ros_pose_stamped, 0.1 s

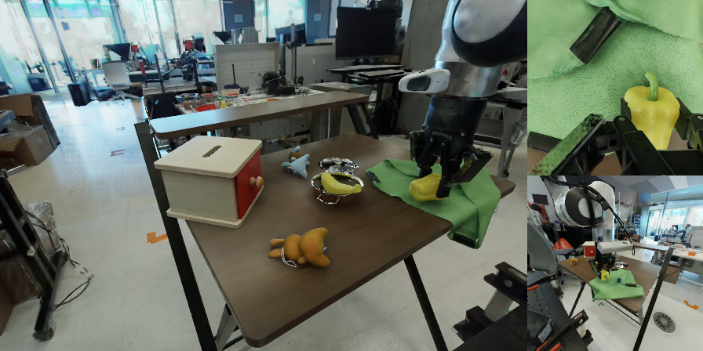R 532 15 29, -1 0 -100, -99 14 1, 42. Camera 252 458 279, 84 -31 -45, -37 -93 -4
pose: {position: {x: 0.5324, y: 0.0150, z: 0.0292}, orientation: {x: 0.656, y: -0.755, z: -0.003, w: 0.001}}
gripper: {position: 0.0422}

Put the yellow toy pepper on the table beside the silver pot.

pose: {position: {x: 0.5318, y: 0.0156, z: 0.0319}, orientation: {x: 0.656, y: -0.754, z: -0.003, w: 0.001}}
gripper: {position: 0.0018}
